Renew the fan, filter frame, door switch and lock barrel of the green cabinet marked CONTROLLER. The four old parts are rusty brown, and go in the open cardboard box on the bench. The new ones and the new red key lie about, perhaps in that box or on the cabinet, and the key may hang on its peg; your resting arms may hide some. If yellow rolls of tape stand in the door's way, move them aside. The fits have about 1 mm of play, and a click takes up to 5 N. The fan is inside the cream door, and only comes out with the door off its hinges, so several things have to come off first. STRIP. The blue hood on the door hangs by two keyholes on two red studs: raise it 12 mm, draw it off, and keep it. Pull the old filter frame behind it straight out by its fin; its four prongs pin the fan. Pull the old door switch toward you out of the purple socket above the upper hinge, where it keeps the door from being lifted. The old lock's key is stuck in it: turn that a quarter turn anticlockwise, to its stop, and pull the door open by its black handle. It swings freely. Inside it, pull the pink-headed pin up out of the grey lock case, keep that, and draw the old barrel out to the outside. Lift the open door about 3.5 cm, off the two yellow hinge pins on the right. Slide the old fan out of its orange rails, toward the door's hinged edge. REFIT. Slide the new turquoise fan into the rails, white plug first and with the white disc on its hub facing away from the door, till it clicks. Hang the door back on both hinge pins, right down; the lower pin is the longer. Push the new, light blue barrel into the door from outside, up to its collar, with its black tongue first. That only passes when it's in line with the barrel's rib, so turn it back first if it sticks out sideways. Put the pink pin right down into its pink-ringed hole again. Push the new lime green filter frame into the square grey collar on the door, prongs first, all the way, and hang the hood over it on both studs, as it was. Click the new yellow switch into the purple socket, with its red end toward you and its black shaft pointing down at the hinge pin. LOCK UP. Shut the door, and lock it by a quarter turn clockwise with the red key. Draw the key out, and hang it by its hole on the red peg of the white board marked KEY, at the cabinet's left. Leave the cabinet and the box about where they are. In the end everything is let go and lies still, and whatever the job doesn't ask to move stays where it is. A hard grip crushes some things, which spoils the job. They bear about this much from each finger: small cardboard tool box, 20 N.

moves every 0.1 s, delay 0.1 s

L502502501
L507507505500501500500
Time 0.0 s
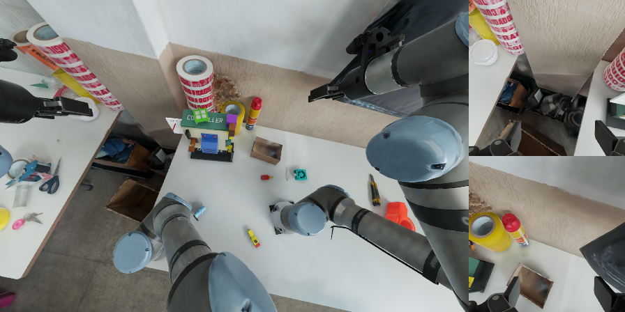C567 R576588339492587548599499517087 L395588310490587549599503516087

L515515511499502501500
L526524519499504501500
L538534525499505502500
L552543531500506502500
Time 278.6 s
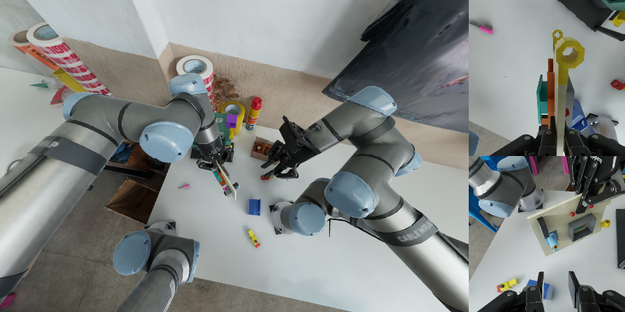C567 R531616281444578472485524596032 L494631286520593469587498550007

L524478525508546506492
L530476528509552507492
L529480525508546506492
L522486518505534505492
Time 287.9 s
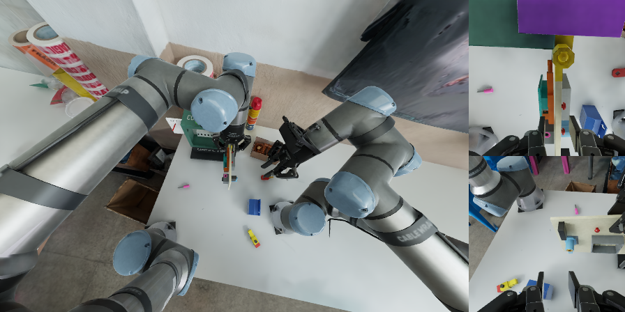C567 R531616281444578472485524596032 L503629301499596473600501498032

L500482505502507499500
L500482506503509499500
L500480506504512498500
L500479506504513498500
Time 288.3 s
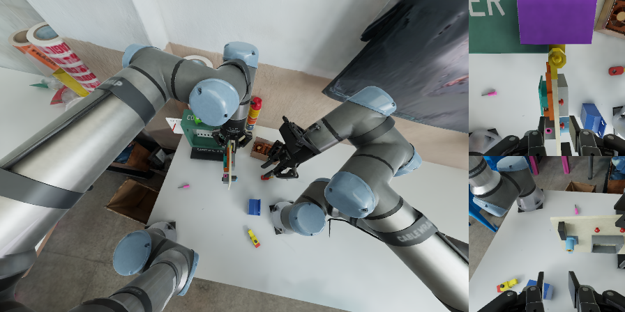C567 R531616281444578472485524596032 L502624303498597475600500492032

L500478506504515498500
L500477506505515498500
L500477506505516498500
L501477506505515498500
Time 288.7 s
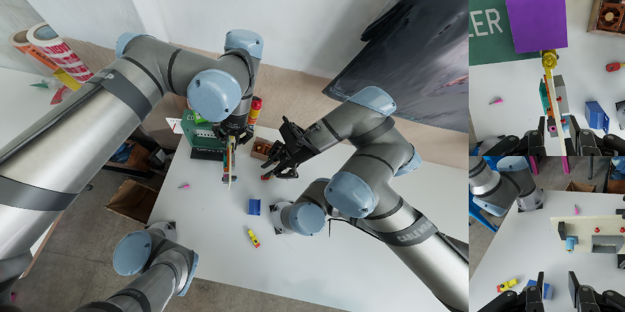C567 R531616281444578472485524596032 L502619305497598479598499480032

L500477506505516498500
L500477505505516498500
L500476505505516498500
L500477505504516498500
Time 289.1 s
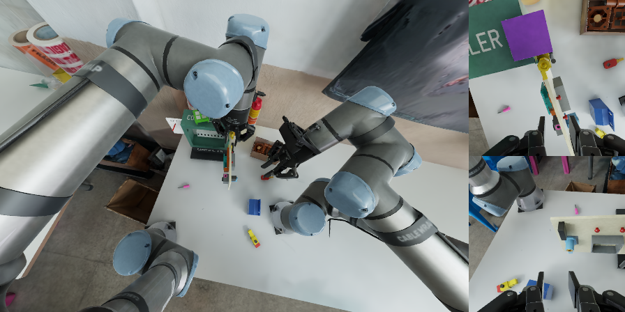C567 R531616281444578472485524596032 L502614307496599484595498467032

L500476505504516499500
L500476504504516499500
L500480503504513499500
L500485502503509499500
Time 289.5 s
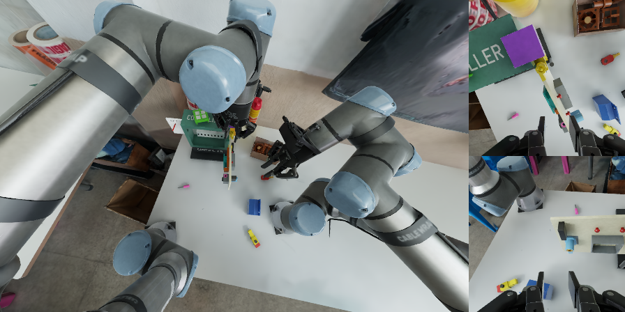C567 R531616281444578472485524596032 L502608308495599488589499455032

L500491501502506500500
L500495500501503500500
L500498499
hold
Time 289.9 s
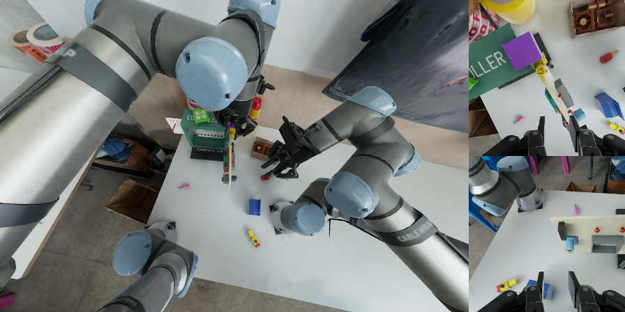C567 R531616281444578472485524596032 L502606309495599490587499451032

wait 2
L499502499500501500500
L493508500500503500500
L485517501500507500500
L475529501501511500500
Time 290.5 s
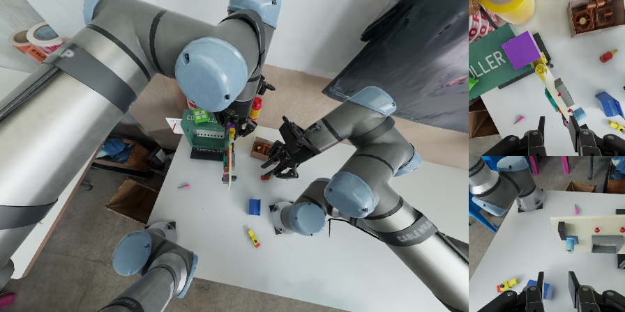C567 R531616281444578472485524596032 L501607308495599490586500450032

L464541501501516500500
L454553498501520500500
L446563494501524500500
L439572489501527500500
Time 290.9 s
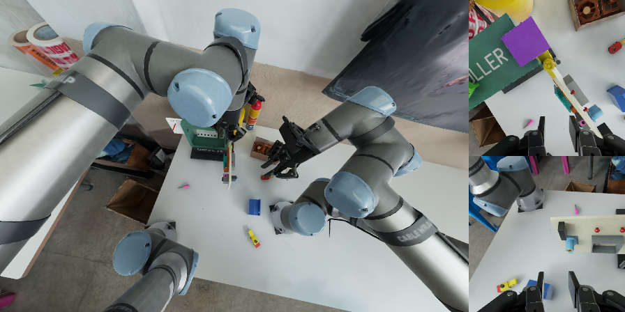C567 R531616281444578472485524596032 L493617308493599492578500438032

L434580483501529500500
L431585476501531501500
L430589469500532502500
L432590463500532502500
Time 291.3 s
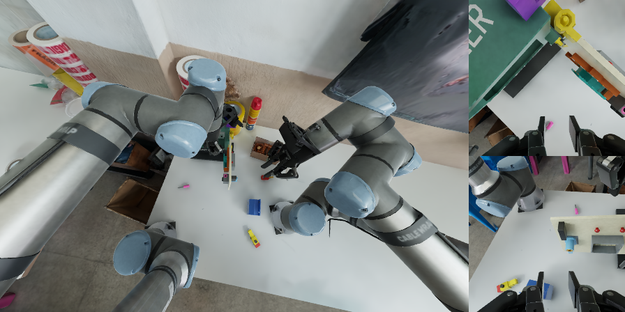C567 R531616281444578472485524596032 L477635303491599495561501420032

L435590457499532503500
L440587454499530503500
L446581452498528503500
L453574453498526503500
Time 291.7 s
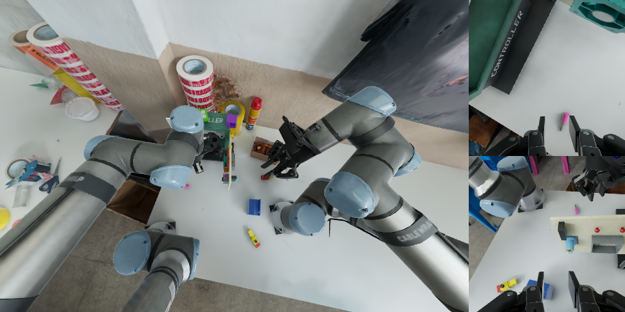C567 R531616281444578472485524596032 L462657293488599497538501407032

L461564456498522502500
L469552463498518502500
L478538472499513501500
L486525481499508501500
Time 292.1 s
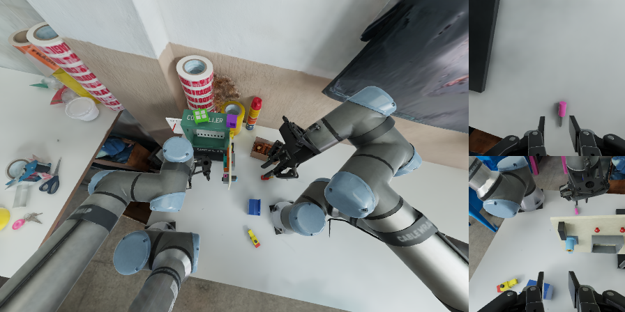C567 R531616281444578472485524596032 L453672282486599498519500402032

L492514489500505500500
L496508494
L498504497
L499503499
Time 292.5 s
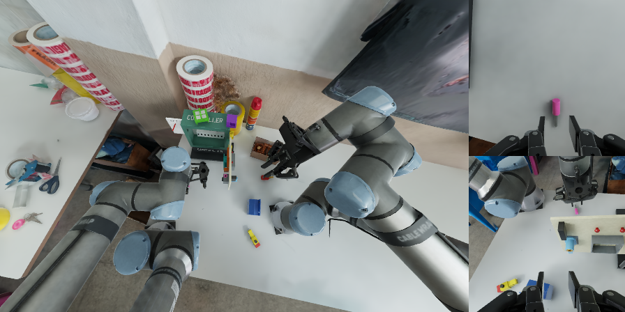C567 R531616281444578472485524596032 L451674280485599498516500401032

hold
hold
hold
hold
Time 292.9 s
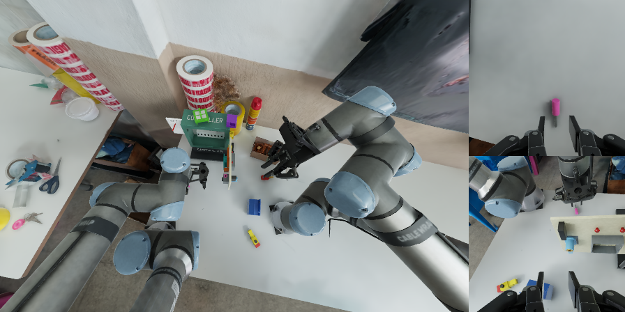C567 R531616281444578472485524596032 L451675280485599498516501401032

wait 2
L499505499500499500506
L498511498500499500506
L498511498500499500506
L497515498501500500506
